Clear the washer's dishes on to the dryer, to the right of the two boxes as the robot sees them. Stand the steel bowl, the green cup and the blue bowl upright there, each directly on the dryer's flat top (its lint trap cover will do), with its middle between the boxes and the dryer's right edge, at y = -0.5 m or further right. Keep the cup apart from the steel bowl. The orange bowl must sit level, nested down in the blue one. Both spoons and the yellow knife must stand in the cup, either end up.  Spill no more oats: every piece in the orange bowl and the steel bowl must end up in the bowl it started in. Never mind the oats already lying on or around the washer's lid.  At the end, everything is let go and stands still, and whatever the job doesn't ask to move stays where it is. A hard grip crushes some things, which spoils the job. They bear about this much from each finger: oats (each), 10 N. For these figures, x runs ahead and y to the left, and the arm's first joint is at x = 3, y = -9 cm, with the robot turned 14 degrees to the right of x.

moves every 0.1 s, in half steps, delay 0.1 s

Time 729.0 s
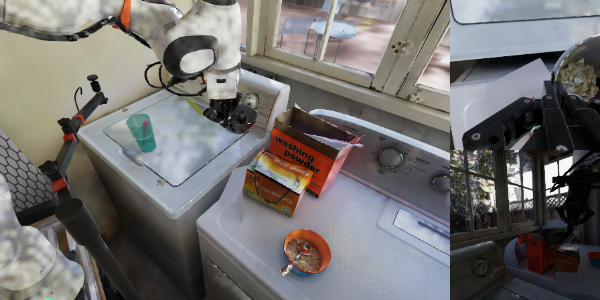C542 R504613398502597523572482567004e404520319

R545470427502506504497
R545472427502504504497
R547474427503504506497
R550478429503504506497
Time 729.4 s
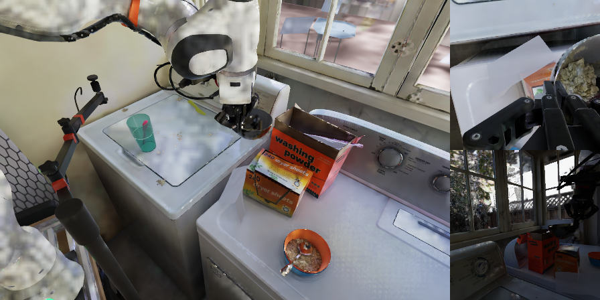C542 R514609385504597523576482562004e405520318

R554480431503504506497
R556484434503504506497
R558486436503504506497
R560492438503504506497
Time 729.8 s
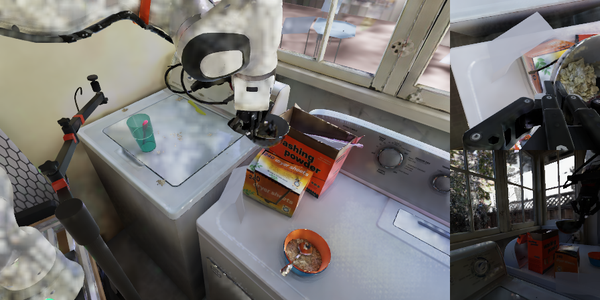C542 R523606373506597523579482558004e408521317

R563494440503504506497
R565498440503504506497
R567498441505504506497
R567504443505504506497
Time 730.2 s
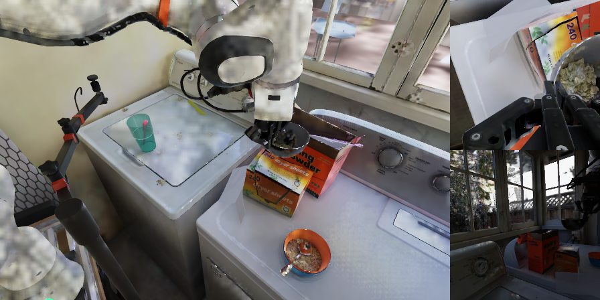C542 R532605364507597522582482554004e412522318

R569508443505504506497
R571512445505502506497
R571514447505502506497
R574522449505502506497
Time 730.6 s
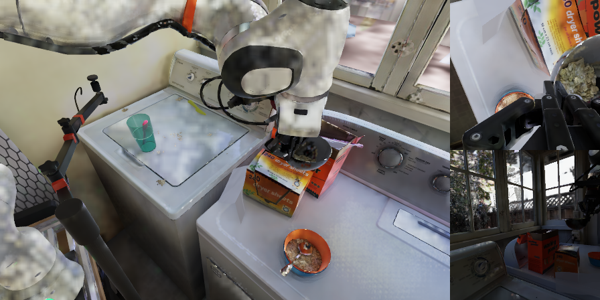C542 R542606354508597521585482550004e419524319

R574528453505502506497
R576534455505502506497
R576536457505502506497
R575544461507500505497
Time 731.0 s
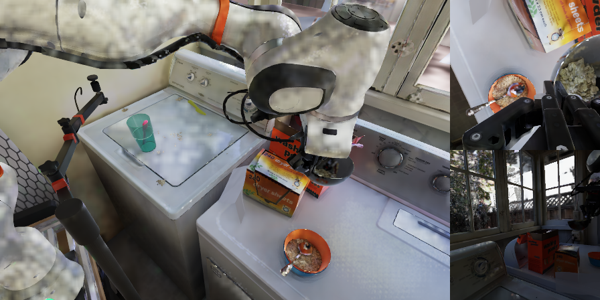C542 R554611345509598520587483546004e429529321

R575550465507500505497
R573556469507498505497
R574560471507498505497
R570566479506498503497
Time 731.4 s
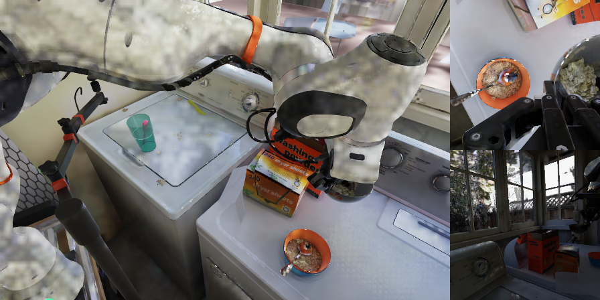C542 R563618339509598520588483544004e438535322

R567572484506498503497
R565576490506496503497
R566578492506496501497
R564580496506496501497
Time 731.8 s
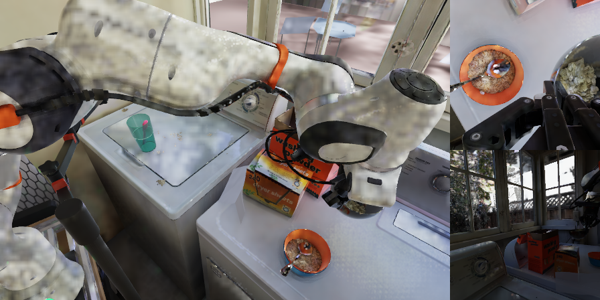C542 R573630336507598519589485543004e448544323

R562582500508496501497
R563584504508496499497
R563586504510496499497
R557590507510494499497
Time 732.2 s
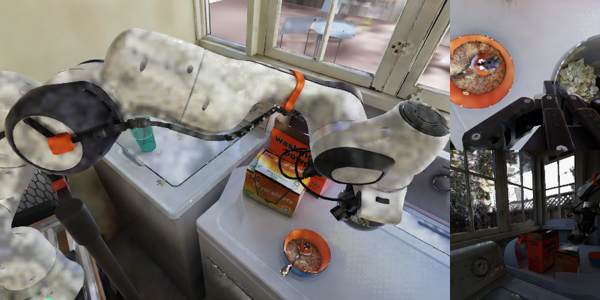C542 R579640335506598519589486544004e455553324

R551588507510494499497
R539566504508496497497
R531556505508496497497
R520546504510496497497
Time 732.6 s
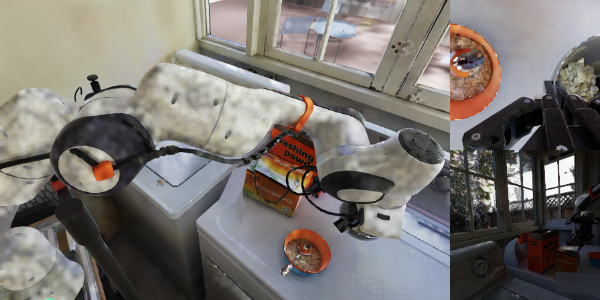C542 R585654336506598518588486545004e462563324

R516540504510496499497
R512536503510498499497
R512528501510498499497
R510524501510498499497
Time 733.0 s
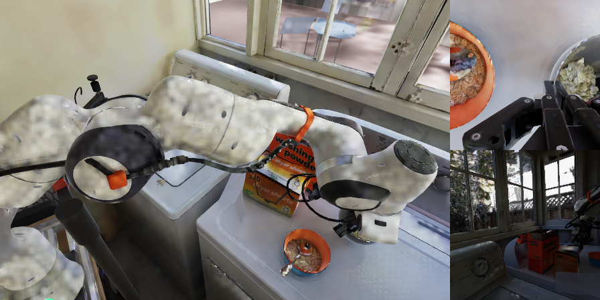C542 R585659336506598518588486545004e464567324

R508522501510498499497
R508520501512498497497
R506522501512498497497
R504522502510498499497
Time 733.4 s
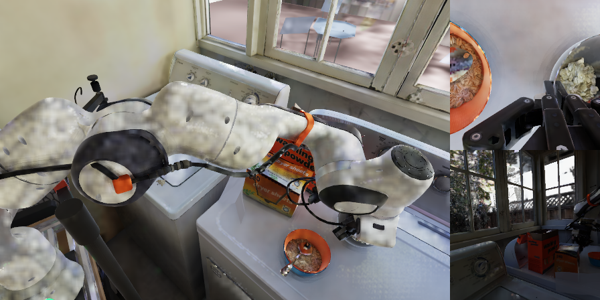C542 R586662336507598519588485545004e464569324

R502522500510498499497
R500522500510498501497
R500522500510498501497
R498520500508498501497
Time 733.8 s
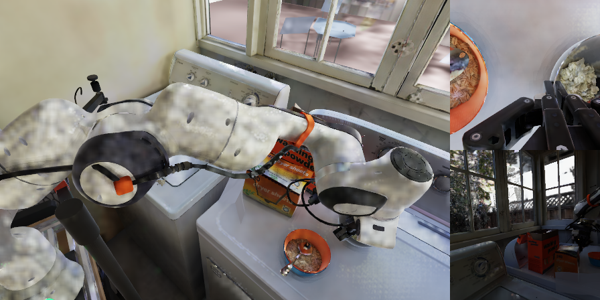C542 R587663336507598519588485545004e465569324

R498520500508498501497
R498520500508496501497
R498520500508498501497
R498520500506498501497
R498518500
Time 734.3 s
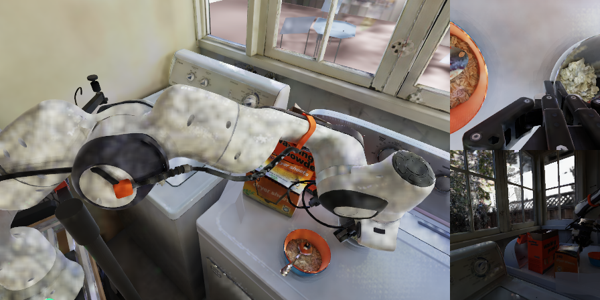C542 R587663336507597521588484545004e465569323

R498518502
R498518502
R498518502
R496514502502498502529
R496510502502498502529
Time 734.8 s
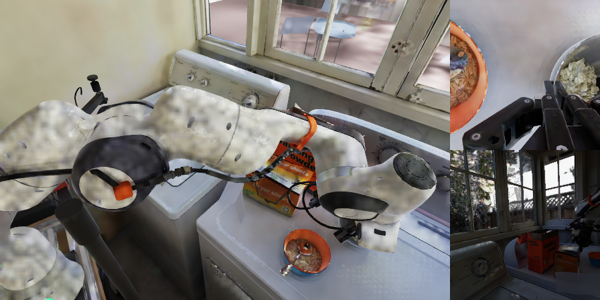C542 R587663336507597522588483545005e465569323

R496508500502498502527
R500500500502500500518
R502492500502500500510
R504488500
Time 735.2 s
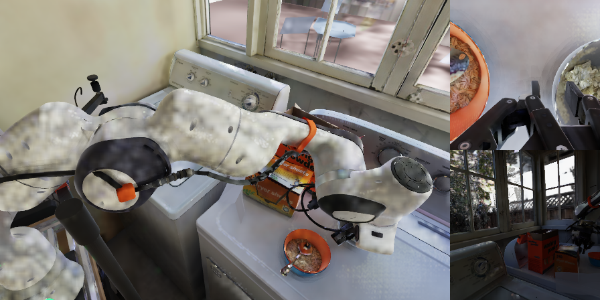C542 R586666336506597522588484545033e465570323

R502488500
R502490500
R500492500
R500494500
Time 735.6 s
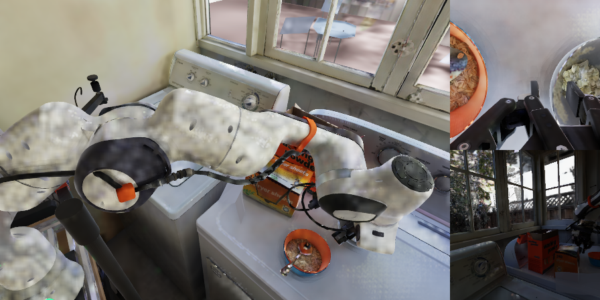C542 R587665336507597522588484545033e465570323

R498496500
R496496500
R496498502
R494498503
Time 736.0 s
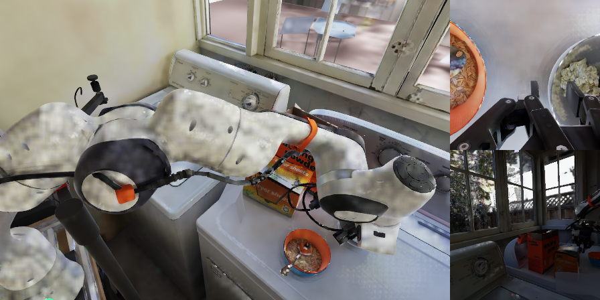C542 R587664336507597523588483545033e465570322

R494498503
R496498500
hold
hold
hold
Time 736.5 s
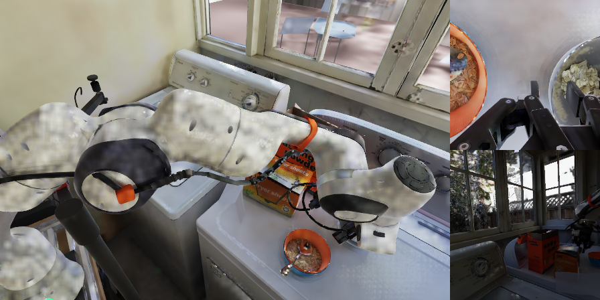C542 R587664337506597523588484545033e465570322

R498494498
R498490498
R497468494
R495446488
R473416490500490498500
R451396495499480494500
R416394508499468492500
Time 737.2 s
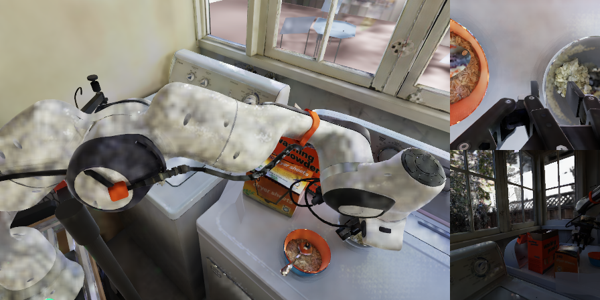C542 R587655336507597524586481548032e462564321

R385402521499458490500
R360414533497452490500
R351426538495450488500
R359440533495452486500
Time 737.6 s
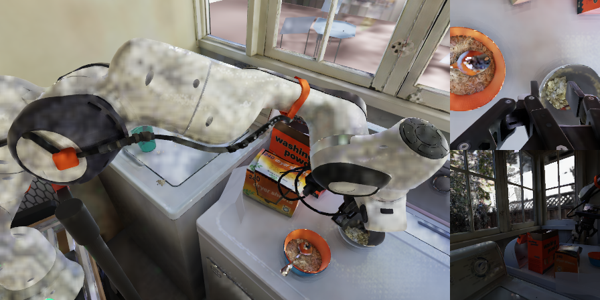C542 R574639341506596529572476565032e452549321

R368452528493456487500
R381462519493462487500
R391468516493464487500
R397468516493464485500
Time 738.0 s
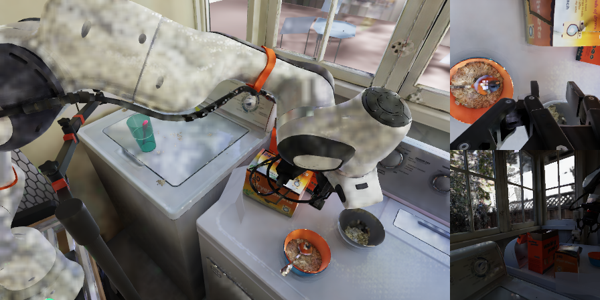C542 R560631347504595531556472578032e441537321

R401470517493464485500
R403468519495464484500
R404470521495464484500
R406470521494462482500
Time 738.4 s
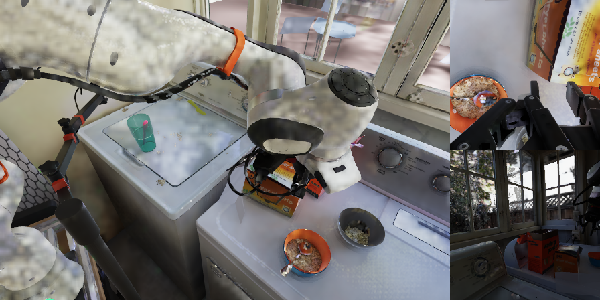C542 R546625353503594533537469587032e428529319

R406474521494462482500
R408476523494462482500
R408478523494464482500
R410478523494464480500
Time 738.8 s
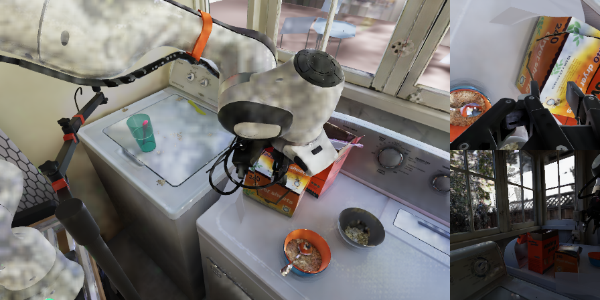C542 R533619359501594534517466592032e417524317

R410480525494464480500
R410482525494462480500
R410486527494462480500
R412488526494462480500
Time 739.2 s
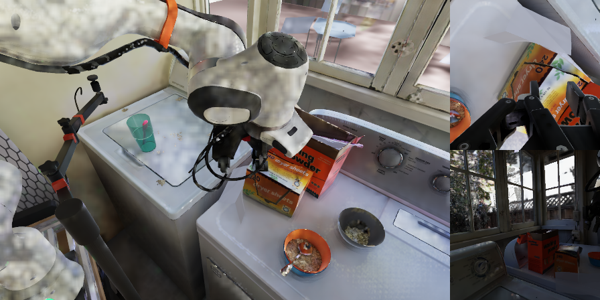C542 R520615365500593536496464593032e407521315

R414492528496464482500
R414492528496464482500
R416496530496464480500
R417496532498462480500
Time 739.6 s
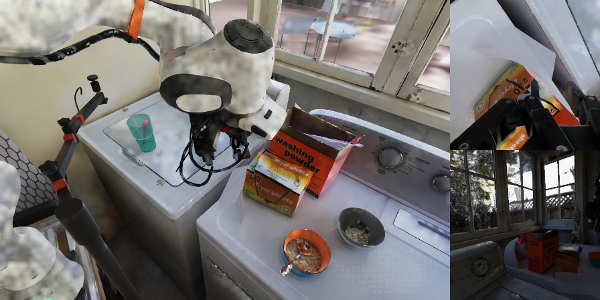C542 R508613371498593536478465591032e399519313

R417498532498462480500
R417498534498462480500
R419500536500464480500
R421500538500464480500
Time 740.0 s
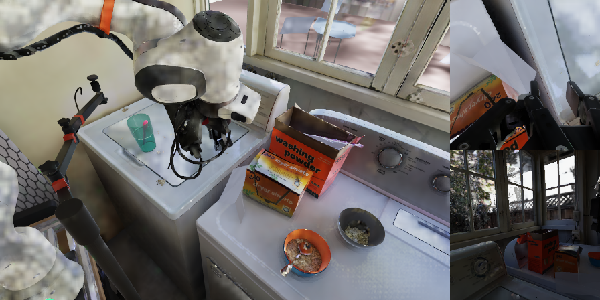C542 R495612378496593536457466584032e390519311

R421502538502464480500
R421502538502464480500
R421502540502464480500
R422502542504464480500
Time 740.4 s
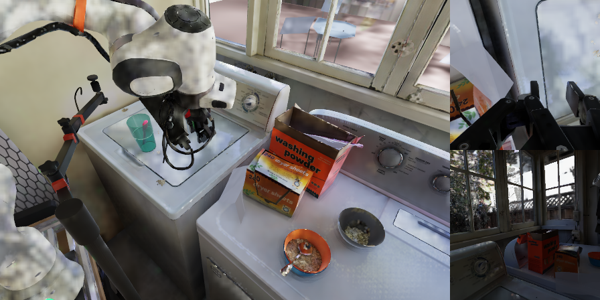C542 R483612384494594535439469573032e383519308

R422504544504464480500
R424504543506464481500
R424506543506464481500
R426506543506464479500
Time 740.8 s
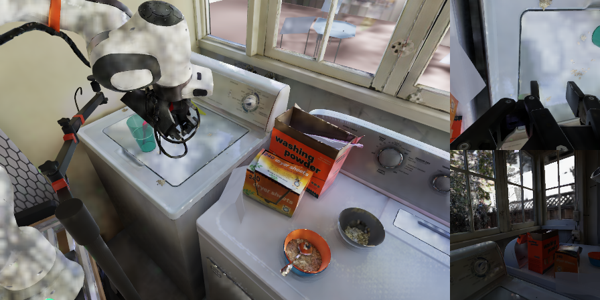C542 R468612392493594534422473557032e377520304

R426506545506466479500
R424506545506466479500
R424508547506464479500
R426508547506464481500
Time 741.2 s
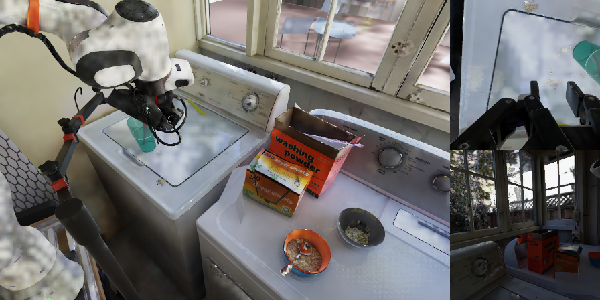C542 R457613399492594534412478542032e374521301

R426510547506464481500
R428510547506464481500
R428510547508464481500
R426510549508464481500
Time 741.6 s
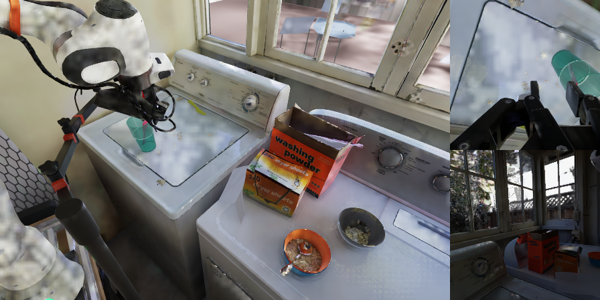C542 R445614406492594533404483523032e373522298

R426510549508464481500
R426510549508464481500
R428510549508464481500
R428512549508464481500
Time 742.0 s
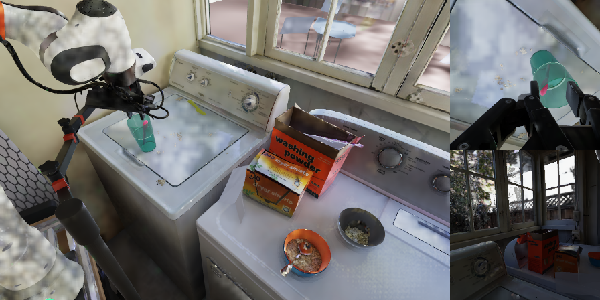C542 R431616414491594532400491501032e373522296

R428514551508464481500
R431514553506464481500
R454512541507474487500
R464516540507478489500
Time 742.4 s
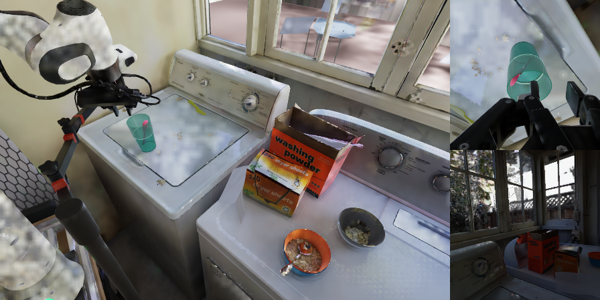C542 R418617419492594532402498482032e373522296

R472520539507482489500
R472522539505482489500
R477520534505486491500
R487522531505490493500
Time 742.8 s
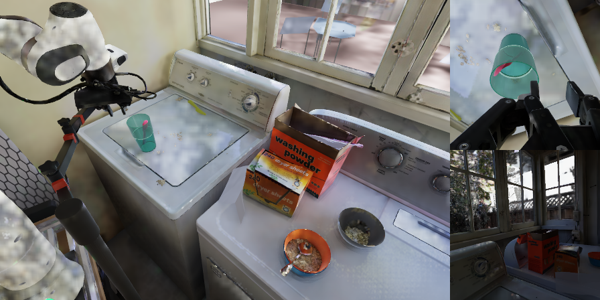C542 R413620423492595532404501473032e375522298

R497520528506496495500
R502522526506498495500
R502522524506498497500
R500520524506498497500
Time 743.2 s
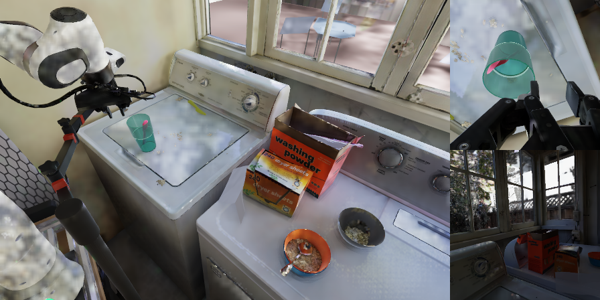C542 R412622424492595532404502471032e376521300

R500520524506500497500
R500520522506500497500
R500514520506500497500
R500510518506500497500
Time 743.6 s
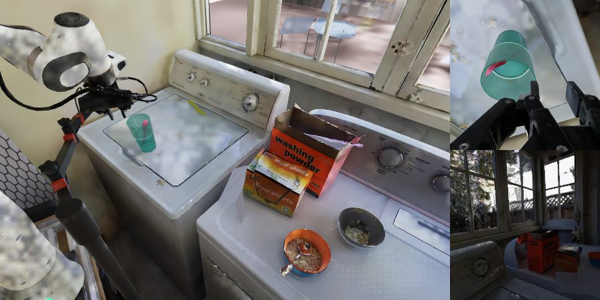C542 R412625426492595531405502470032e378520302

R501504516506500497500
R501502516506500497500
R501500516508500497500
R501500516508500497500
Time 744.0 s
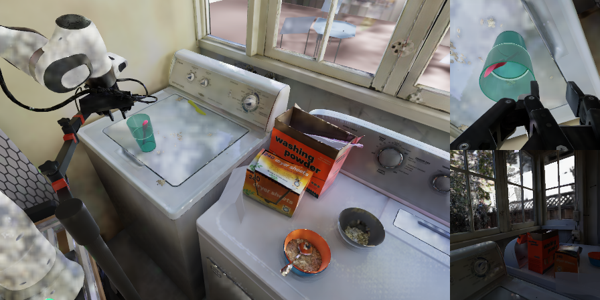C542 R412626426492595531405502470032e378520303

R501502512
R502502504
hold
hold
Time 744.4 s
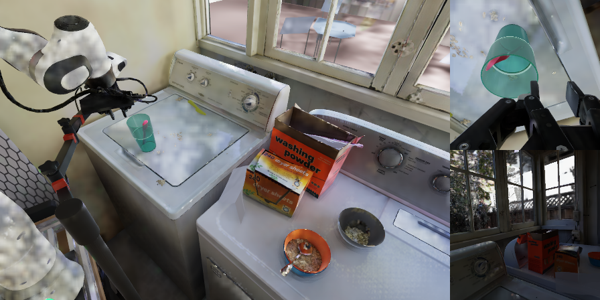C542 R412626428493594534405504470032e379520304

hold
hold
hold
hold
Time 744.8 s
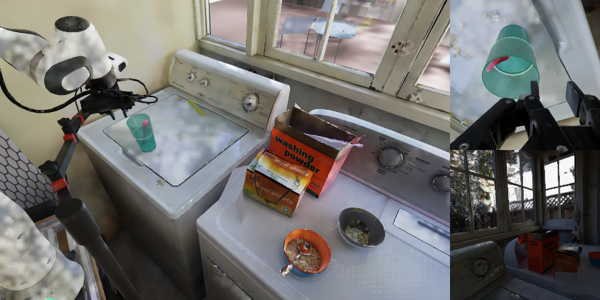C542 R412626428493594534405504470032e379520304

hold
R501516510
R502532522
R503552534
R502568540
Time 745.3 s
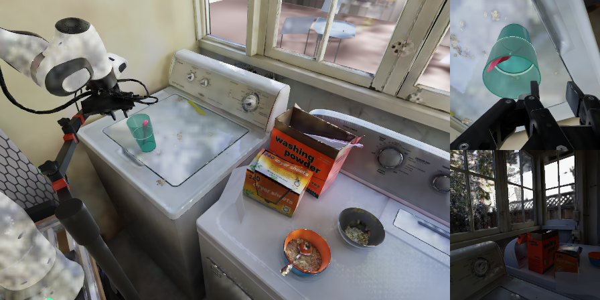C542 R413628429494593535405505470032e380520305

R498578542
R494578543
R491564537
R493548535
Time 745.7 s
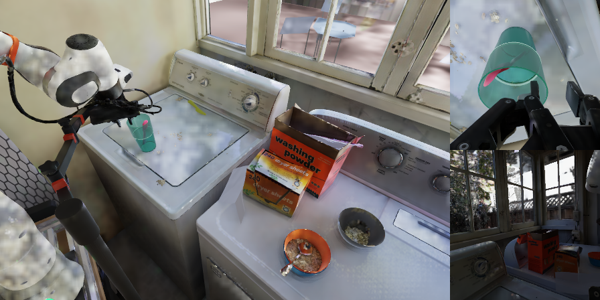C542 R413639432494594534405505471032e386519315

R493526529498500502468
R494510525500500502468
R496500522500500502471
R496498518500500500480
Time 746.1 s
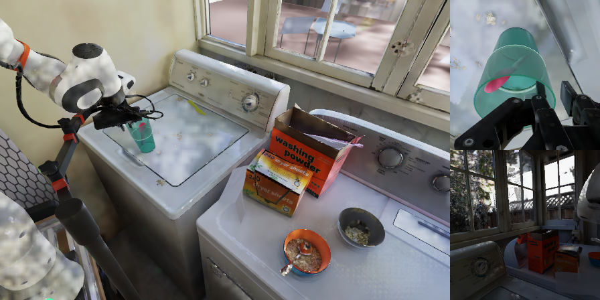C542 R413643434494594534405504471012e388519320

R496498516500500500489
R496500516500500500495
R497500514
R501502510
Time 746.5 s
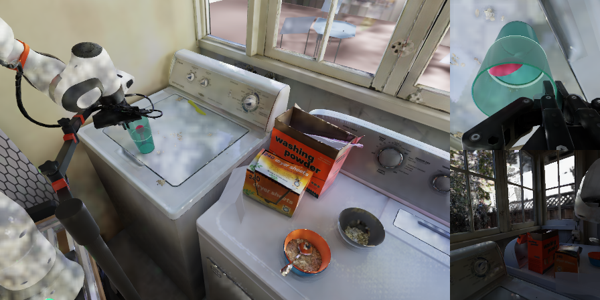C542 R412643436494594534405505470005e388519320

R505488506
R506474501
R506448497
R503426494
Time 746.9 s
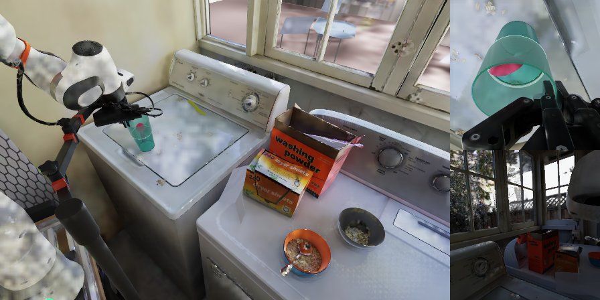C542 R412642437494593535404504471005e388519321

R501414486
R500410482
R502432478
R502458476
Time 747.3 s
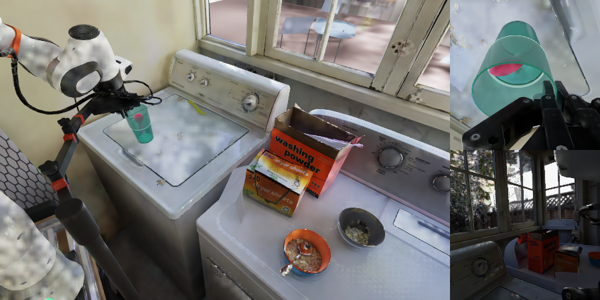C542 R412631439493593536404504471005e386519317

R504480476
R504492478
R504496478
R504496478
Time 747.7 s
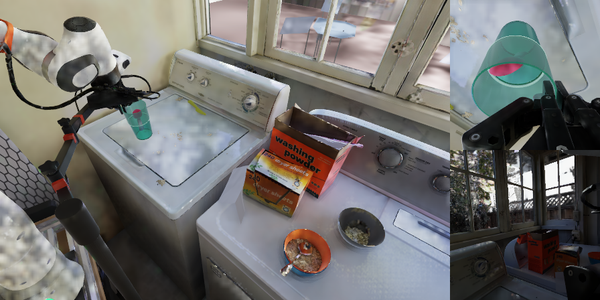C542 R412628438493593535404504471005e384519314

R502494482
R503494486
R501496490
R499500492
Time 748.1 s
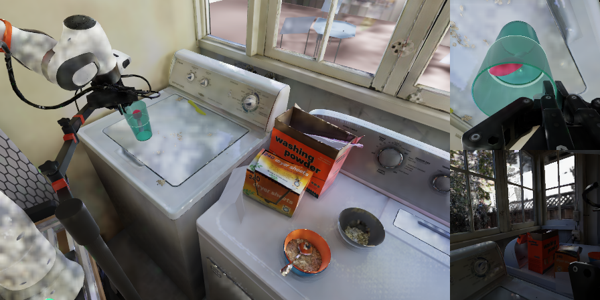C542 R412628437494594534405504471005e384519313

R499502494
R498502498
hold
hold
